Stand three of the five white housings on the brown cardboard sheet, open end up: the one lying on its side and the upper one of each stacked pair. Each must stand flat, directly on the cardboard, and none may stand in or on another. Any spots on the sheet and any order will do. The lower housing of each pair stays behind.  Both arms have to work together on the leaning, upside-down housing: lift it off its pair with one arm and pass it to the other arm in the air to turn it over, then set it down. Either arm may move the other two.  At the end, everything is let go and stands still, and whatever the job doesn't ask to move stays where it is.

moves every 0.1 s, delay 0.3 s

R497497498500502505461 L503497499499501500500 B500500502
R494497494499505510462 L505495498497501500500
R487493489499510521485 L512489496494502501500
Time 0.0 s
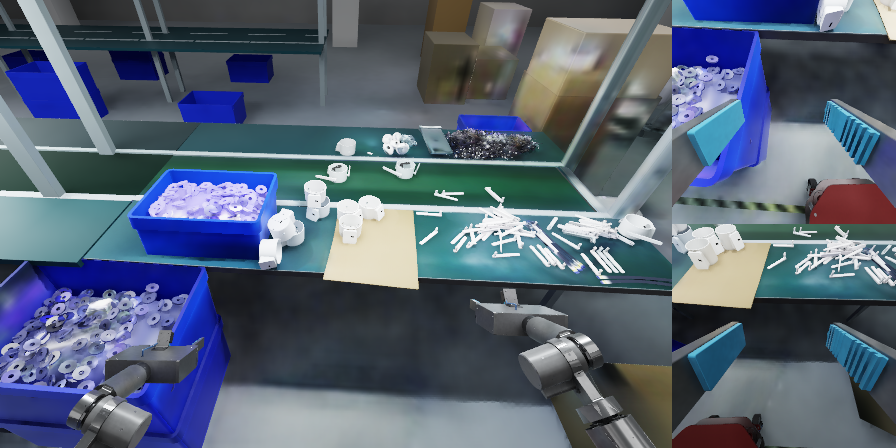C541 R595668366502567574600501496074e598629246 L407685351501569573600500499074e399632231 E500541

R481488485499513530500e502502488 L519483495492503502500
R476485482497516536500e498503487 L523480494490504502500
R475483480496518540500 L525477493489505501500
R473482480494518541500 L526476494489505501500
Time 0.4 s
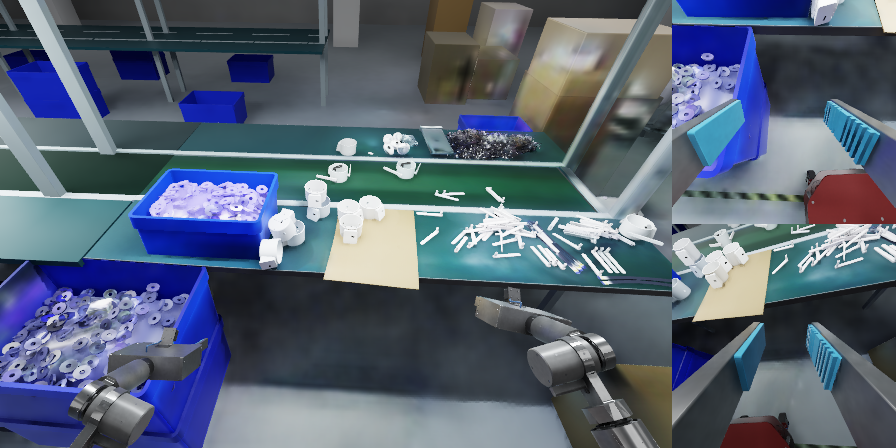C541 R589663363491566575593532483036e595630244 L412681349502575567600502495074e399632236 E500541

R473482480492517541500 L527477494489505502500
R473481480489516541500 L527476494489506502500
R474482480487516541500 L527476493489506502500
R473481480485515540500 L527475493489505502500
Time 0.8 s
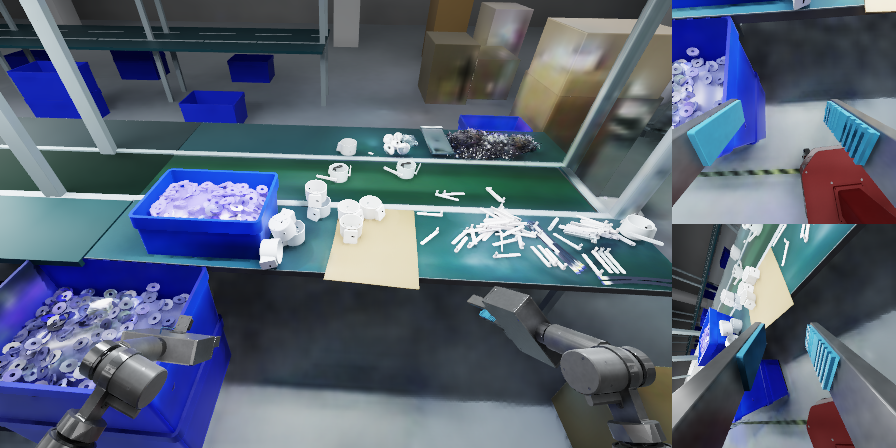C541 R578654355471560574549576457036e589631240 L423672346504585552599503486074e403630249 E500541

R473480481484514540500e489500496 L527475494489505502500
R474481480482512539500e495500496 L527475494489505502500
R474482480480511538500 L527475493489505502500
R474481481477510538500 L527475493489506502500e512474537
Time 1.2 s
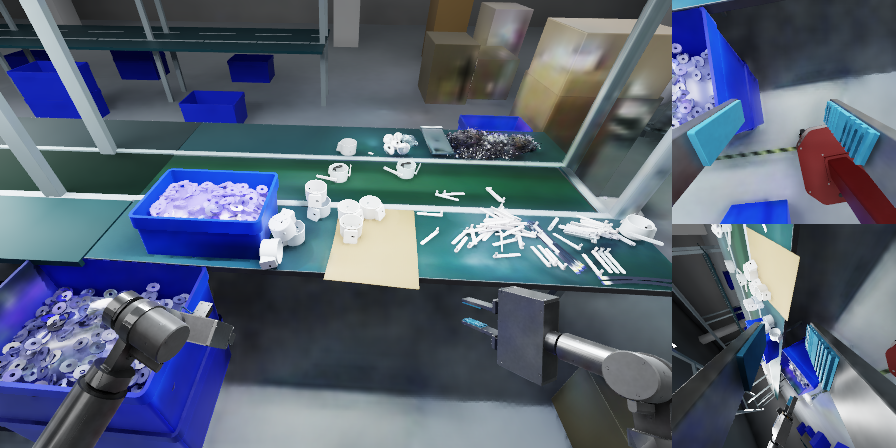C541 R565645347452552571485575435036e580631239 L435662342505593537597504477074e411624264 E500541

R474480480476509537500e495500498 L527475493488506501500e509471536
R474480480475508536500e500501495 L527475493488506502500
R474482480473506535500 L528475493489505502500
R475481481471505533500 L525477494490505501500
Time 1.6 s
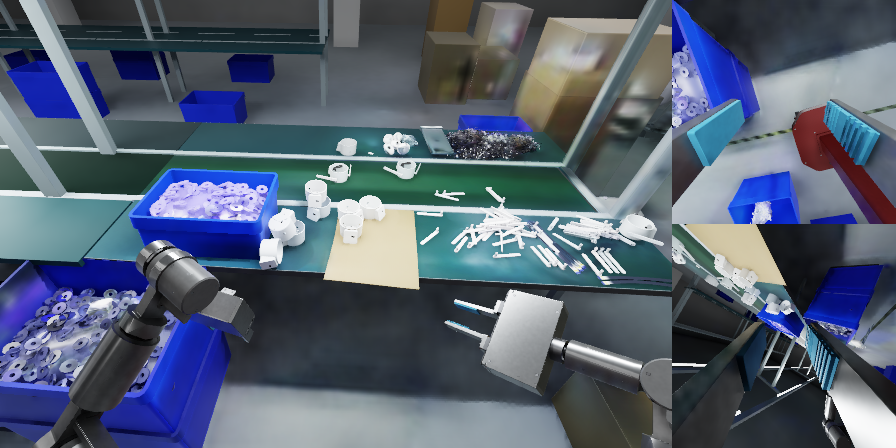C541 R554635338435541564441526423036e575631240 L446652339504598519594502467074e419614279 E500541

R474479480470504533500e497500498 L522479495491505501500e506470523
R474480480468502532500e503501495 L515485496494502501500e497476519
R475481480467500530500 L509491497497502501500
R475480481466499529500 L505496498
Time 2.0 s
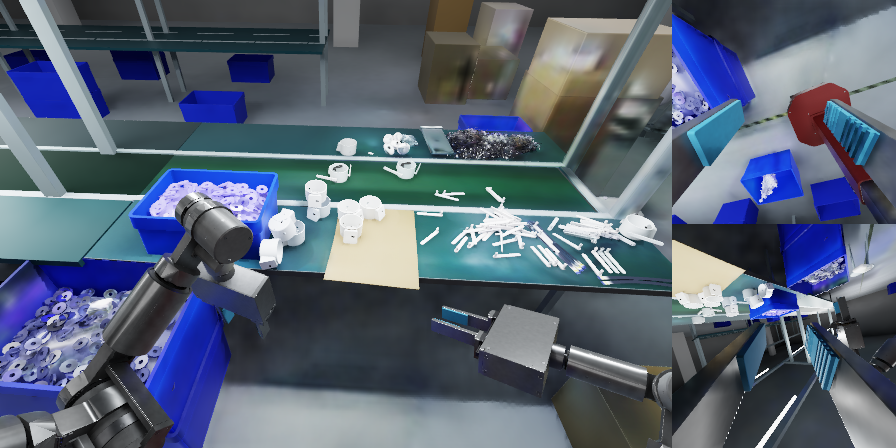C541 R543626330421528554439459432036e572630240 L457642336502600503591499460074e426603289 E500541

R474480481465498528500e498500495 L502498500
R477482482469497524500e504502491 Le487495507
R480486484472496521500 Le484494508
R486490489480497515500
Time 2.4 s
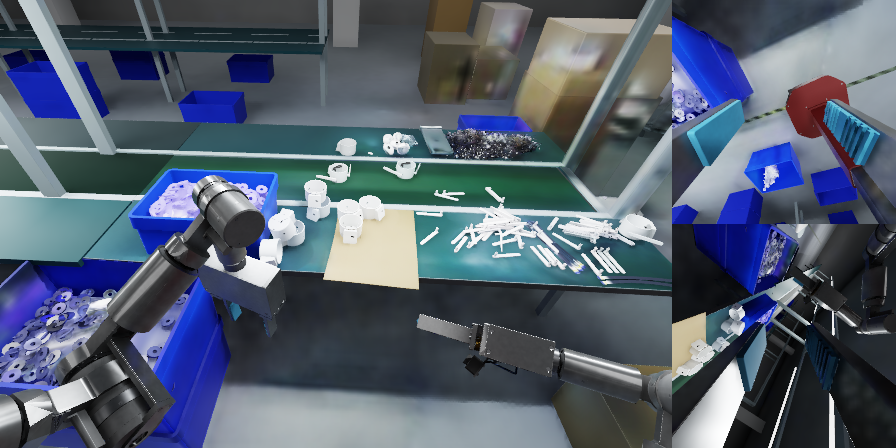C541 R531616322410514542472410468036e570630239 L459640336500600500591500458074e425597293 E500541

R492494493488499509500e509503490
R496498497494500504500e512503490
R500502498 Le491496505
Le492496504
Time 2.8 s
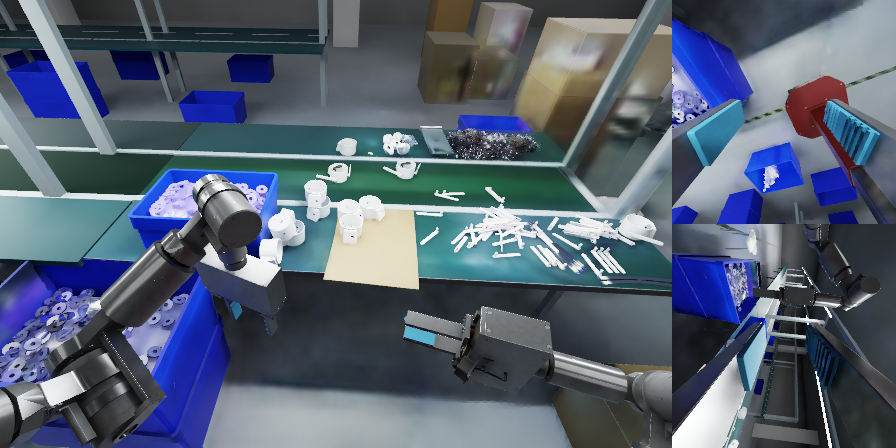C541 R525611317406504535495400498036e570630237 L459640336501600500591499458074e423596295 E500541

hold
hold
hold
B505501500
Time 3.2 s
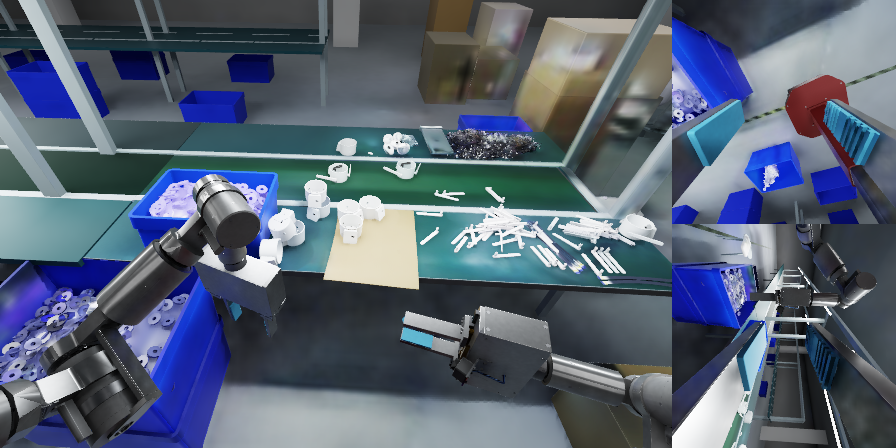C541 R525611316406504535496400499036e572630236 L459640335501600500591499458074e421595295 E500541

B510501499
B514501499
B517502499
B518502499
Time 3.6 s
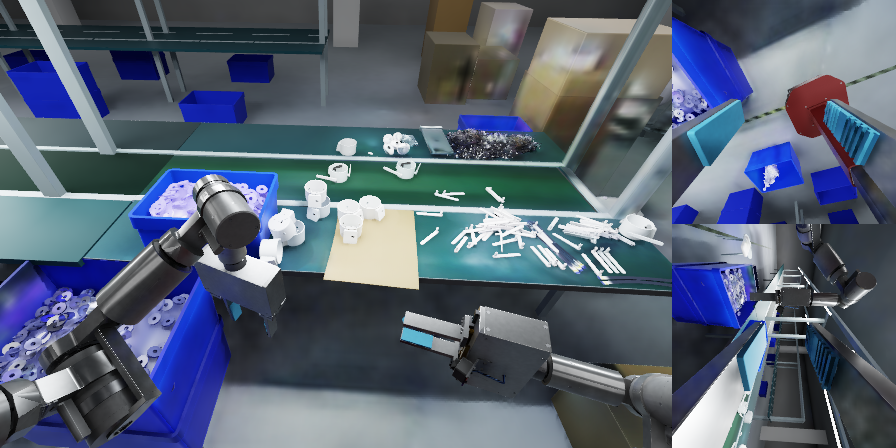C541 R525611317406504535496400499036e572630237 L459640336501600500591499458074e421595296 E500541

B518503499
B518503499
B518503499
B518502499
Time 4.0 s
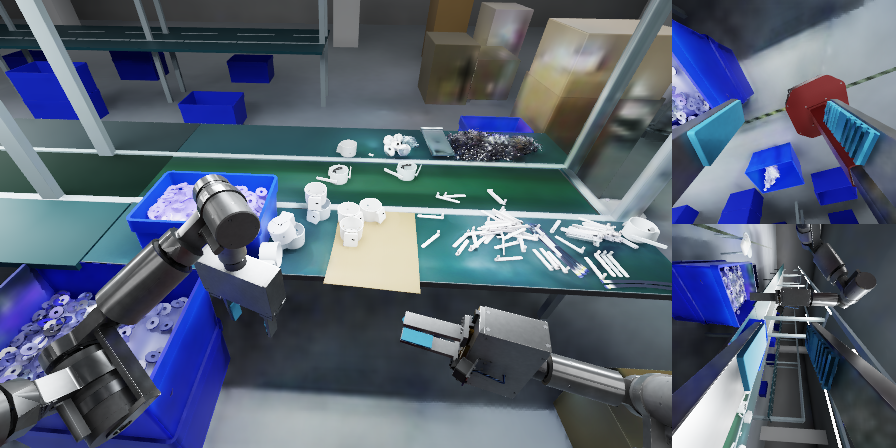C541 R527611321406504534496400499036e574630241 L461640340501600500591499458074e423595300 E500541

B518502499
B518502499
B518502499
B518503499
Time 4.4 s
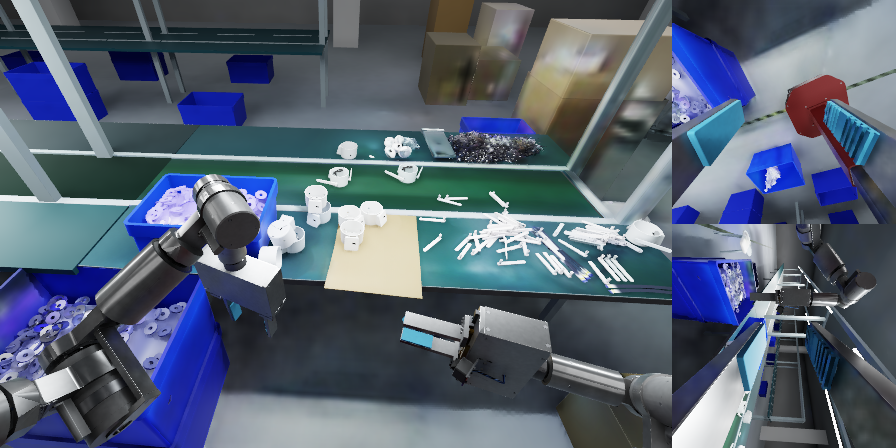C541 R527611320406504533496400499036e575630240 L461640338501600500591499460074e424595297 E500541

B517503498
B517503498
B517502499
B518502499
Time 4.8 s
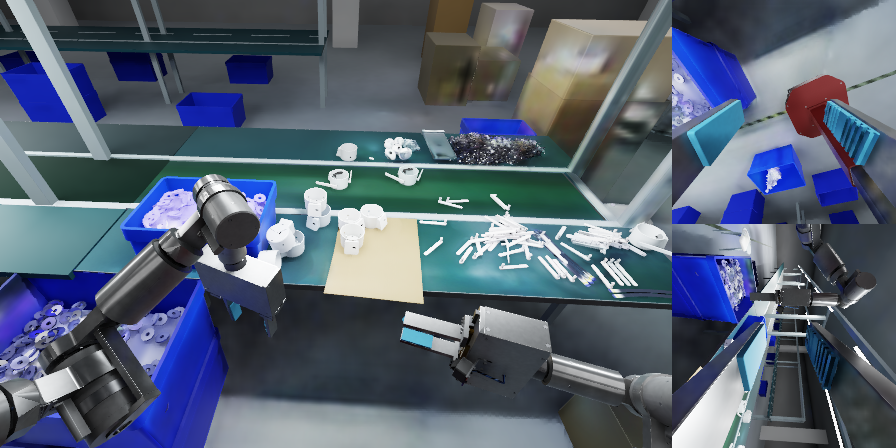C541 R526608318406504534496400499036e574627238 L460637337501600500591499459074e422592296 E500541

B518502499
B518502499
B518503498
B518503499
